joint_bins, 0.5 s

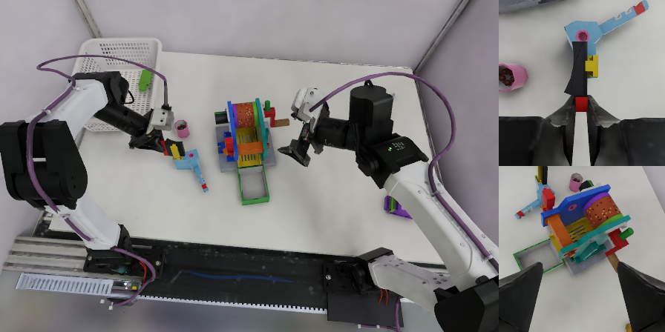R joints 24 65 57 -20 -38 -34, 273 -83 253, 37 85 -37, 92 -29 25, 85. L joints 6 99 73 -71 42 98, 296 247 103, 0 -68 -73, -100 -1 1, 10. Camera -122 -14 829, 46 2 -89, 7 -100 1

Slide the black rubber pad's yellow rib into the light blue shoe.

128 128 128 128 128 128 254 128 129 128 130 132 129 0
